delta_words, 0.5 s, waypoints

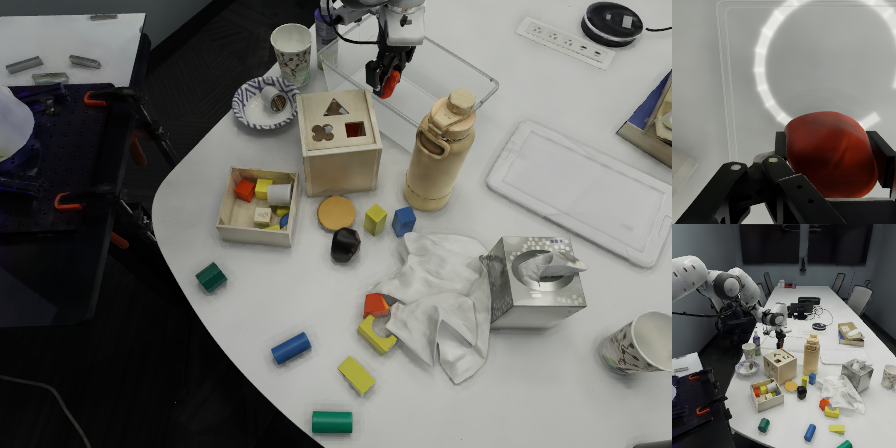R 111 705 702, -3 100 -2, 68 4 73, 59. Camera 745, 0 89 45, 100 0 0

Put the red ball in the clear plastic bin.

R right 4 down 7 tipaway 1 tipright 2 open 14
